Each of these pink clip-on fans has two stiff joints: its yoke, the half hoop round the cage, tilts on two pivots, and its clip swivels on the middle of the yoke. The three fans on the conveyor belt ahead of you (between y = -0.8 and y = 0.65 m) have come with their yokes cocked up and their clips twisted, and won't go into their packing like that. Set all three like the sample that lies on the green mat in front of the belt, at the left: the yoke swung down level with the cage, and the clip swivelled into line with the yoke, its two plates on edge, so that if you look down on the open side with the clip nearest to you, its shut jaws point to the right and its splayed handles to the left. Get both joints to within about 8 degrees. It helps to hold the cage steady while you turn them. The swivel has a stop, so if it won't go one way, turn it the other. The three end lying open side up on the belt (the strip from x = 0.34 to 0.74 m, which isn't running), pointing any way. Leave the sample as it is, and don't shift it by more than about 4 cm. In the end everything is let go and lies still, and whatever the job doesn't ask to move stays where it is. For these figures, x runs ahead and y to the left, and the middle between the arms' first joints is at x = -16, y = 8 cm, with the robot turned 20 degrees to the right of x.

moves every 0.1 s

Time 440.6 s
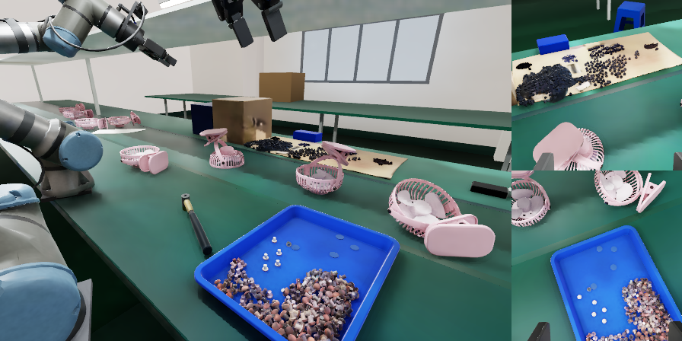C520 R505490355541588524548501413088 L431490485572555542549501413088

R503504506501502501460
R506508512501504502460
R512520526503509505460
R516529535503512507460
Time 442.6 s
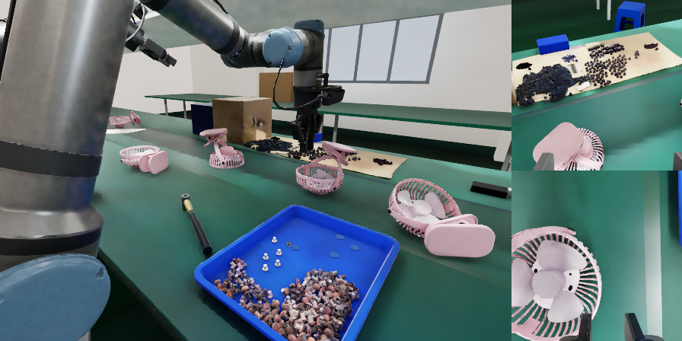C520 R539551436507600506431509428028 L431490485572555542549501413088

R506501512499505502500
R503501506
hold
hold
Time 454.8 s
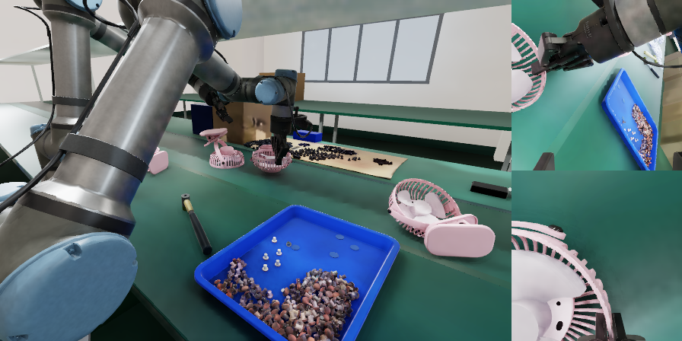C520 R521578481497600508529508405007 L476532493559543432493419442087

R500508502
R500503501500500499522
R500502500500500500522
R500501500500500500522
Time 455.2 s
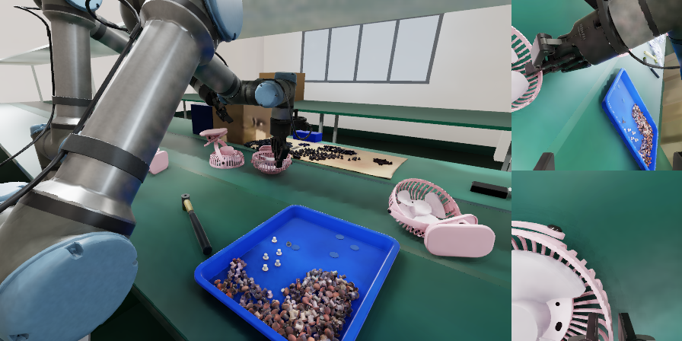C520 R521579482497600508529508405024 L476532493559543432493419442087

R500500500500500500510
hold
hold
hold
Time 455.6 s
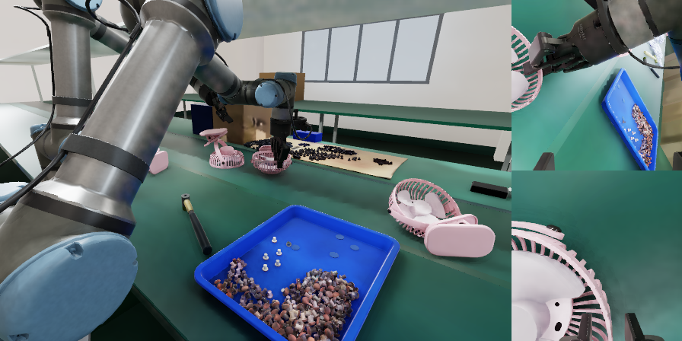C520 R521579482498600507529508405029 L476532493559543432493419442087

hold
R500496500
R500491500
R501478498
R503467497
R511461488502501501500
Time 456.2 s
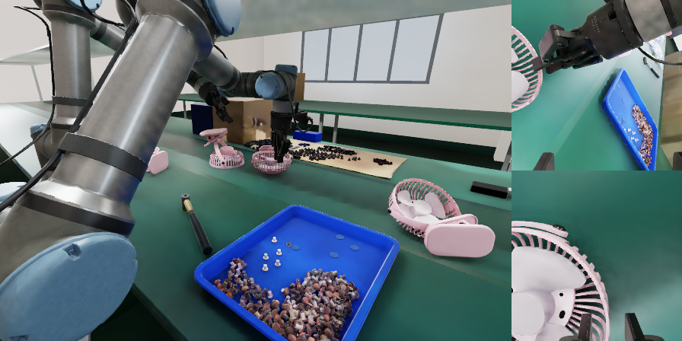C520 R522572481497600507529508405029 L476532493559543432493419442087

R519461480503501502500
R532466466504501502500
R540473458504500503500
R548481449505501503500
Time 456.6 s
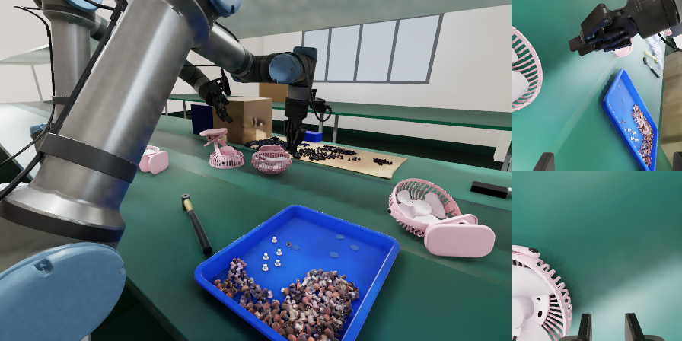C520 R534561468494599512527513405029 L476532493559543432493419442087

R551485447506501503500
R552486446507501502500
R552486446507501502500
R552486446508501502500
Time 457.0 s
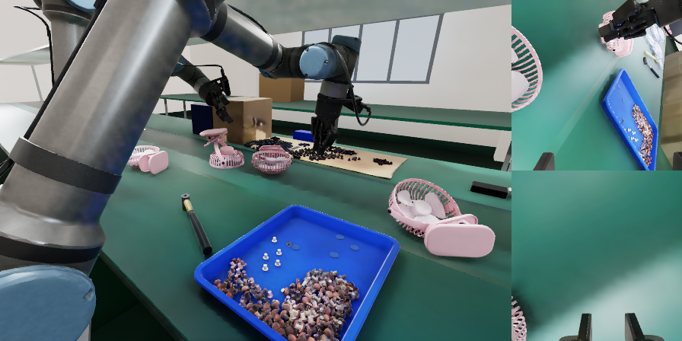C520 R553556449491597521525522406029 L476532493559543432493419442087

R553486446508502501500
R553485447508502500500
R553486447508502500500
R553488446508501500500
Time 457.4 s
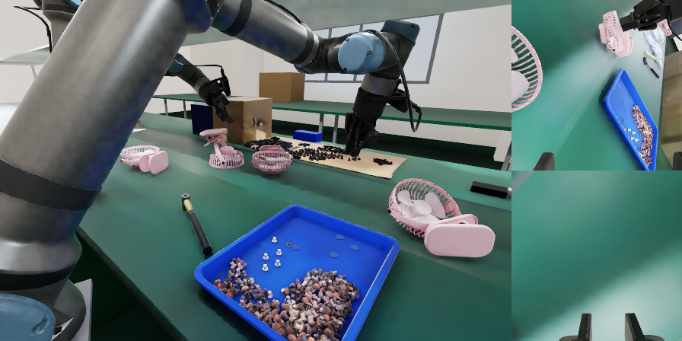C520 R573551429491595531523532408029 L476532493559543432493419442087

R553488446508501499500
R552488446508501498500
R552488446508502498500
R547490451507502498500
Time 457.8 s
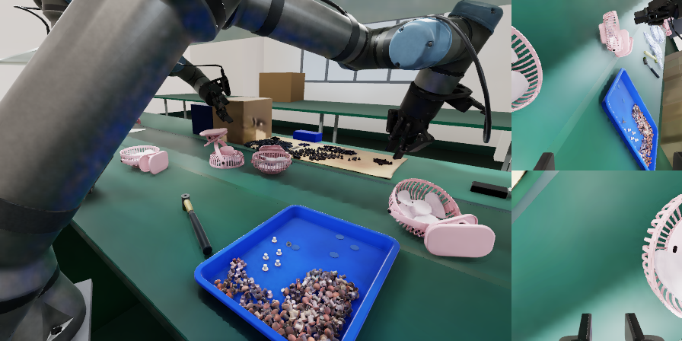C520 R592546410493591541522541412029 L476532493559543432493419442087

R543491457506501498500
R530494470504501498500
R521496479503500499500
R509498490
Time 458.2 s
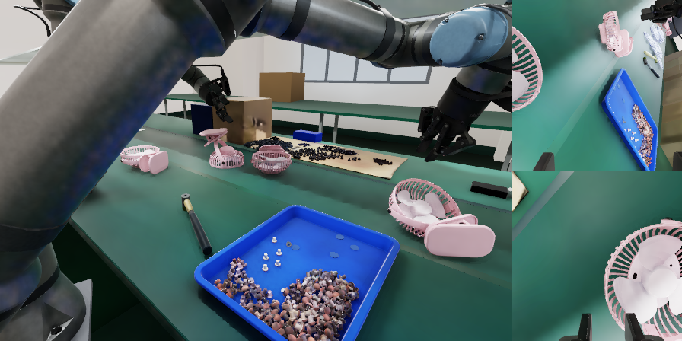C520 R603544400496589546522545414029 L476532493559543432493419442087

R504499495
hold
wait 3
R501505502500502501500
R502509505500504502500
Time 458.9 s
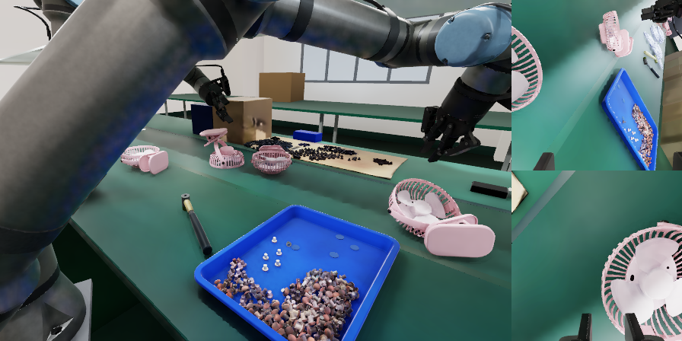C520 R604544399496589546521546414029 L476532493559543432493419442087

R504519511499508504500
R505527515499509506500
R506535518498511507500
R507536520499510507500
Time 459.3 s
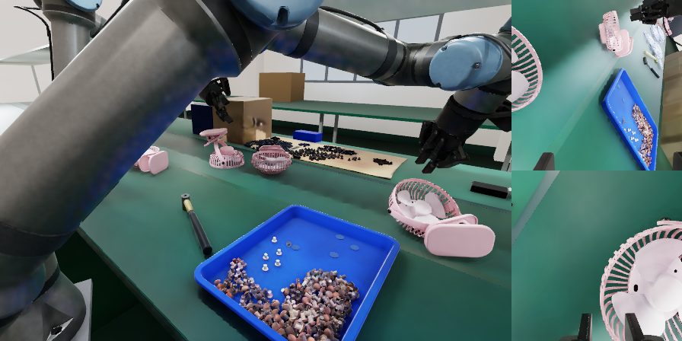C520 R605554404495589545507545411029 L476532493559543432493419442087

R504533520499508505500
R503531517500505504500
R500524513500503502500
R499521510
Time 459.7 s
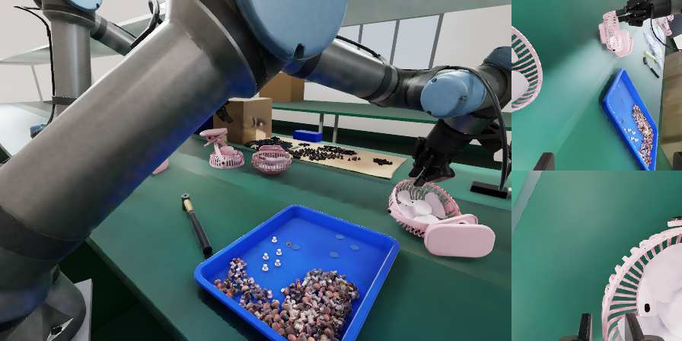C520 R606565410494589545499545411029 L476532493559543432493419442087

R499512507
R499511505
R500506503499500500472
R499504502499500500472
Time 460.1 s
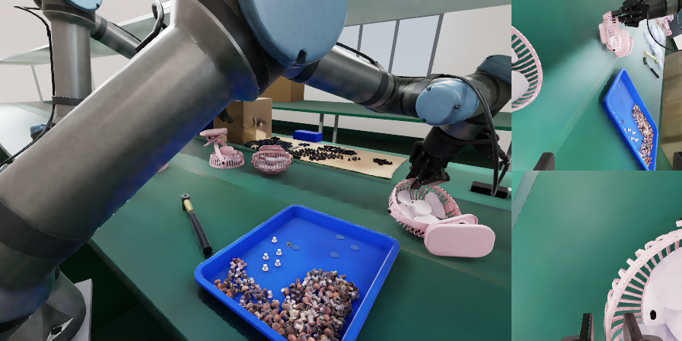C520 R606567412494589545499545411019 L476532493559543432493419442087

R500502500500500500474
R500501500500500500490
R500501500500500500494
R500501500500500500494
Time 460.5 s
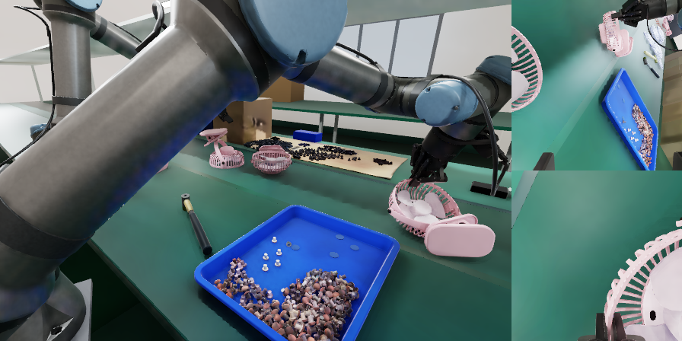C520 R606568412494589545499545411007 L476532493559543432493419442087

R500501500500500500494
hold
R500497500 L501502495504503499500
R500493500 L503504490509506498500
R497485502499502502494 L507508478518514496500
R495477504499504502494 L509511471525518494500
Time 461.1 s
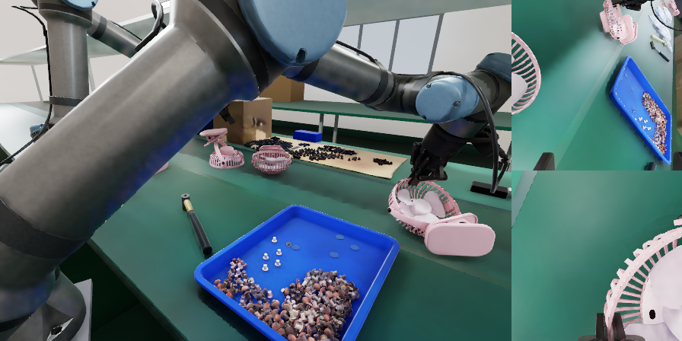C520 R605566412493590544498544410006 L478534488553552433484429432087

R487474511496511506494 L513512462533525491500
R480475517494517510494 L515511460538527489500
R467483526490527516494 L518508459541528487500
R460487531489532518494 L518504462541527486500
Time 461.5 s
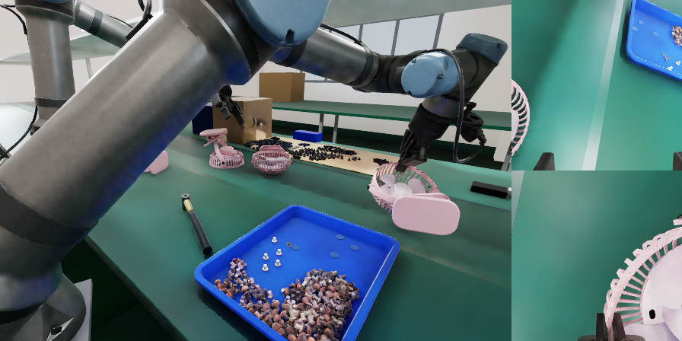C520 R597559419490592538469533411006 L484538474542575449450471418087

R453491536486538519494 L519500464541526484500
R452494536485539519494 L519497466541525483500
R451494538483541518494 L520492467542522480500
R451495537483541516494 L521489466541521478500
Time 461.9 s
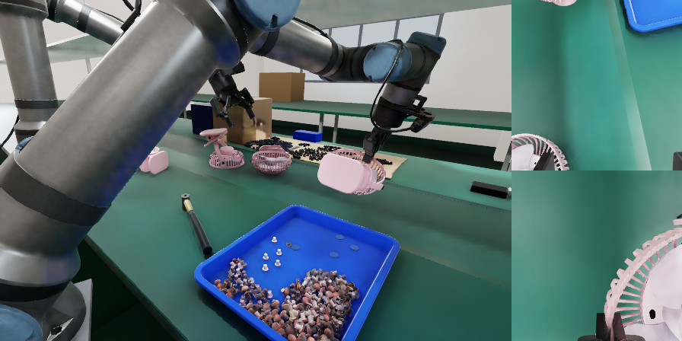C520 R579557432483595525424504435006 L491536461549585479427526437087

R450494538482542513494 L522486465540518476500
R451495537482541511494 L522484464538516475500
R457495533484536509494 L519484467532512477500
R463495528486531507494 L516486470527510479500
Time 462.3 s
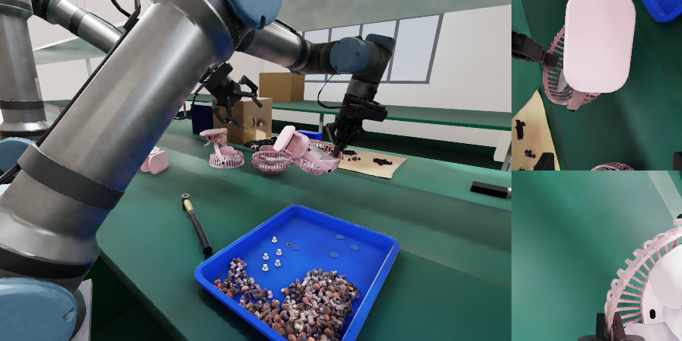C520 R561556444479597512404482481006 L499530449571570505433570474087

R475494520491522504494 L511491479518506485500
R482495515494516502494 L507494484512504489500
R492496507497507500494 L503498493505502496500
R496497503499503500494 L501500497
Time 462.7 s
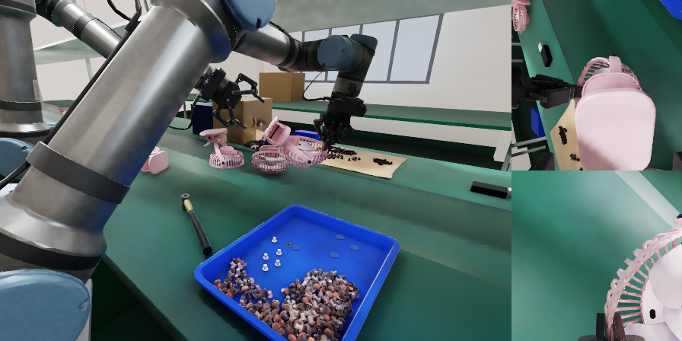C520 R555556449479597508402479500006 L502527443580560510441580488087

R500498500
R500497501
R500497500
R500498500
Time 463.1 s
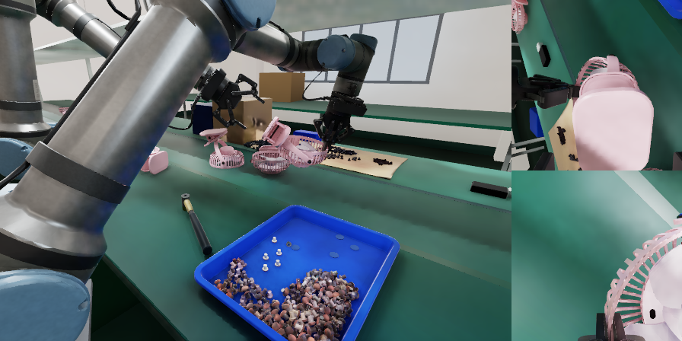C520 R555555449479597508402479500006 L502528443579560510441580488087

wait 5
L504504500
L508507500500499499500
L514512500499498499500
L517514500
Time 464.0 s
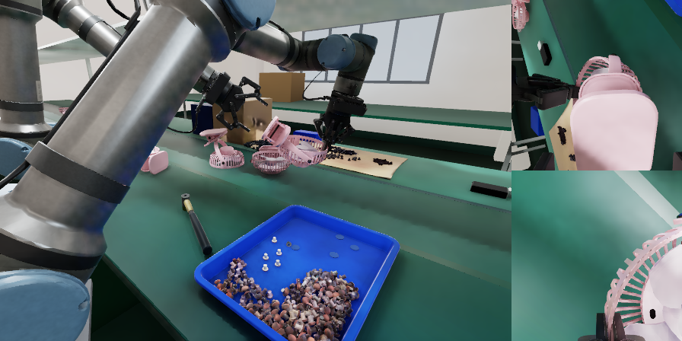C520 R555555449479597509402479500006 L505530444580559511442580487087

L519516500499498499500
L520516500
L516514500
L513511501
